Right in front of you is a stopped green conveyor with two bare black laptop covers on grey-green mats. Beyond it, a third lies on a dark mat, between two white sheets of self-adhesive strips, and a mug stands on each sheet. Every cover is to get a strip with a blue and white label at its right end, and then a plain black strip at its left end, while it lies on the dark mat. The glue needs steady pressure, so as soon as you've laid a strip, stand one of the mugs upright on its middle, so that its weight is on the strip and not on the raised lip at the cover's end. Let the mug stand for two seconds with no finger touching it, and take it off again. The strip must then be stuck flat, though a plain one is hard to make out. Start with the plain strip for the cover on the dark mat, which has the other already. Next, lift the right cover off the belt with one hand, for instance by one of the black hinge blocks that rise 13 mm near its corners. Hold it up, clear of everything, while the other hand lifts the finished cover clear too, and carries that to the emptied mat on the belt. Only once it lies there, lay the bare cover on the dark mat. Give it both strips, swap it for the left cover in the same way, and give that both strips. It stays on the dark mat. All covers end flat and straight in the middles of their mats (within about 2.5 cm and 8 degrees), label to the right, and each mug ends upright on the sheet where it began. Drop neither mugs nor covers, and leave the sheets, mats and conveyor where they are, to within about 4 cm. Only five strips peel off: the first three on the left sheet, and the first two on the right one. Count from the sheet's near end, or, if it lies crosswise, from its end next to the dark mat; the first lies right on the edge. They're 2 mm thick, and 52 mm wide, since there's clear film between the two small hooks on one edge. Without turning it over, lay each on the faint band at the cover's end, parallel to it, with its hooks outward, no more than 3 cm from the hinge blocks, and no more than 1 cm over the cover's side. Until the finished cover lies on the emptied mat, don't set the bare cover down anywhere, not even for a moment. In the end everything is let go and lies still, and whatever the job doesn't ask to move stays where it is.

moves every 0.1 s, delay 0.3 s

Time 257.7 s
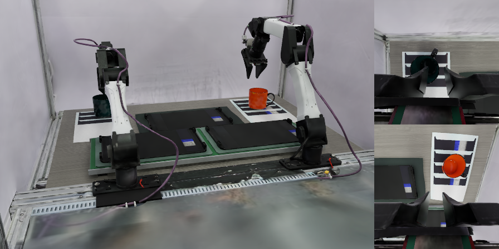C522 R573598633487585550597501525037 L412617630482566573597500525043

L500534506
L500531505
L500528505
L500526504
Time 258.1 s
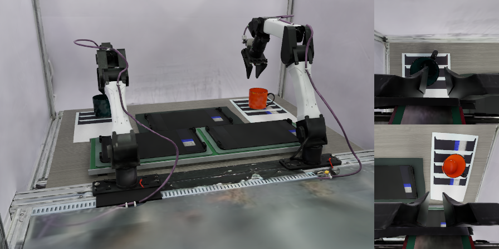C522 R573598633487585550597501525037 L412619631481565574597500525043

L500524504
L500525504
L500525503
L501523502
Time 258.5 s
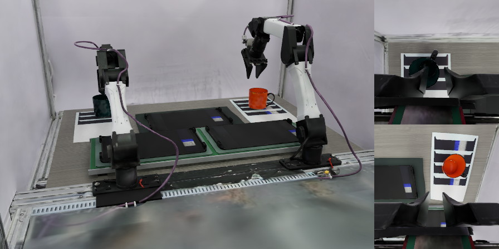C522 R573598633487585550597501525037 L412619631481565574597500525043

L501516501
L501504501
L500495502
L500492502
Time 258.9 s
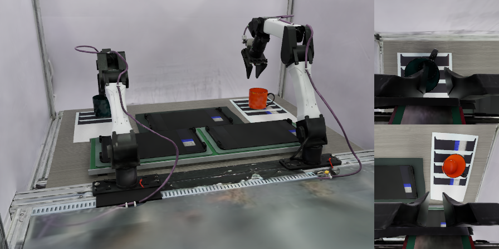C522 R573598633487585550597501525037 L412627631482568571597500525043

L499493501
L499494500
L500494500
L500494500
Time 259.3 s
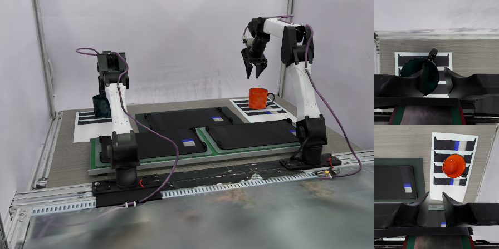C522 R573598633487585550597501525037 L412627632482567572597500525043

L500494500
L500494500
L500495500
L500495500
L500495500
L500495500
L500495500
L500495500
L500495500
L500495500
L500495500
L500495500501500500460
L500495500501500500460
L500496500501500500471
L499497500501500500492
L500496500501501500492
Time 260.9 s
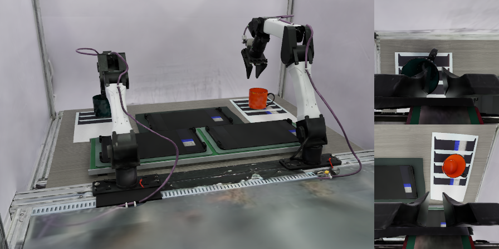C522 R573598633487585550597501525037 L412627632481567572597500525009

L500497500501501500492
L500484499
L500471498
L500452497502500500492
L499433499505500501492
L513428497506500501492
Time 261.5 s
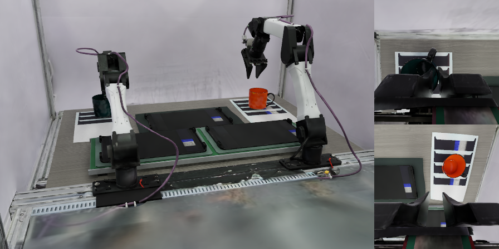C522 R573598633487585550597501525037 L413627631482568570597500525009

L527436491503501501492
L541460485
L549477485
L550489487
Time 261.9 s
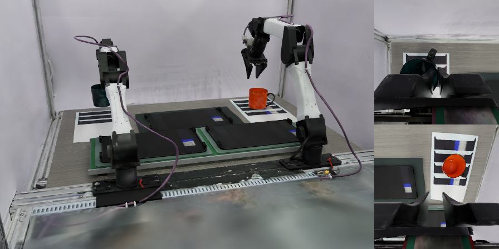C522 R573598633487585550597501525037 L416609629482567572597499525009

L544495489503498502492
L537495496506497503492
L533494498507496503492
L533490499508496503492
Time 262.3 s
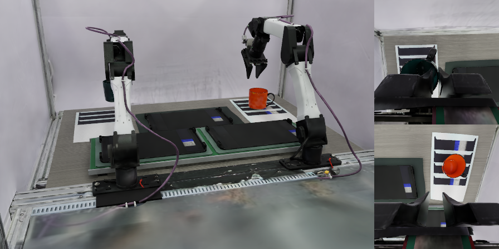C522 R573598633487585550597501525037 L435608621486572568598499521009

L535488499509496503492
L537488498509496503492
L537489498508496502492
L537491498508496502492
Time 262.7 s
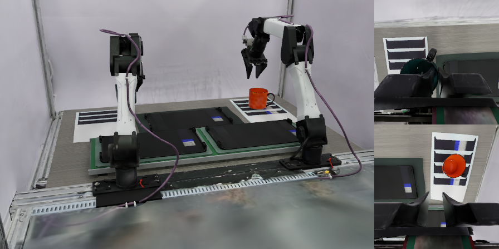C522 R573598633487585550597501525037 L446609617485572568598500521009

L536493497507495502492
L535496495506495502492
L536496495506495502492
L536497495506495502492
